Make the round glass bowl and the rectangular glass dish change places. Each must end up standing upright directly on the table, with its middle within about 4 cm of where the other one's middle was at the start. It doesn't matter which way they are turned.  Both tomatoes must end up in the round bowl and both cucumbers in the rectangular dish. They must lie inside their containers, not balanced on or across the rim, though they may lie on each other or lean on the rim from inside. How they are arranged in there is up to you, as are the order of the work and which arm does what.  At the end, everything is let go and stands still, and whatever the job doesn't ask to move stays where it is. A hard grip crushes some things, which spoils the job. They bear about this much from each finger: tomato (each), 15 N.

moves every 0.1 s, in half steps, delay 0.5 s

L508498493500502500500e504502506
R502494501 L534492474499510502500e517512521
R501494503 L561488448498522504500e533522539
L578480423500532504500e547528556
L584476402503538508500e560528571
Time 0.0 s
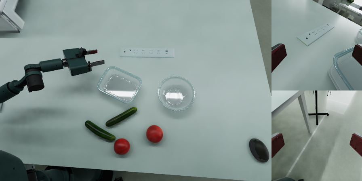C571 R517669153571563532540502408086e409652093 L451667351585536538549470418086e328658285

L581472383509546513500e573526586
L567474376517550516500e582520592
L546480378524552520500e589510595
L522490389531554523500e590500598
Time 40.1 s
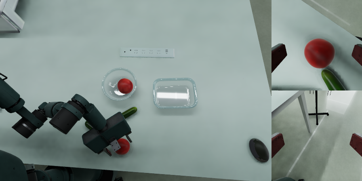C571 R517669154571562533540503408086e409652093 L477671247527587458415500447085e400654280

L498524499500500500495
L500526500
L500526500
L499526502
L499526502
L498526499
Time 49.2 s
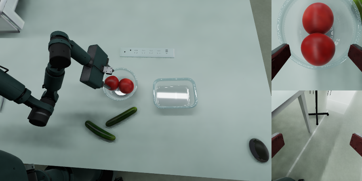C571 R517669154571562533540503408086e409652093 L465666319533594495486500401075e404654292

L520504465503482499500e496504505
L518504460502480501500e498504505
L517506457503478499500e498504504
L518508455503478497500e497504503
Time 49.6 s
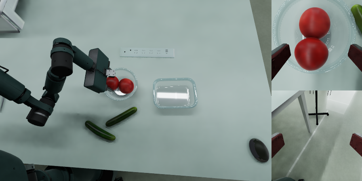C571 R517669154571562533540503408086e409652093 L468666315532595499496500400075e403654292

L515510452503478497500e497504503
L511508450504480495500e497504503
L508508449503480493500e495504502
L505510450503480493500e495504502
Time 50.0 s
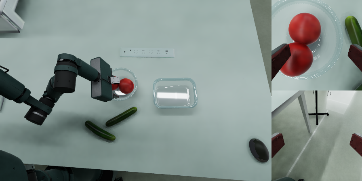C571 R517669154571562533540503408086e409652093 L471667309532595504510501401075e403655293

L504510453503484493500e495504502
L502510457501486492500e494504499
L499510458500486491500e494504499
L499510464500488491500e496504500
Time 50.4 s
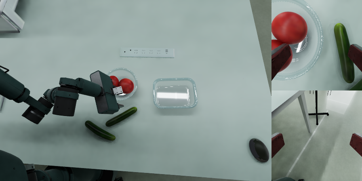C571 R517669154571562533540503408086e409652093 L475669297533593514530503405075e402656294

L499508473501492494500e497502501
L498506479502494496500e500500500
L499502487e501500498
L500500496e498500499
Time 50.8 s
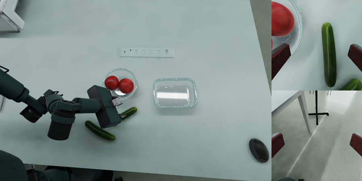C571 R517669154571562533540503408086e409652093 L476671287537591519542502409075e401657294

hold
hold
hold
hold
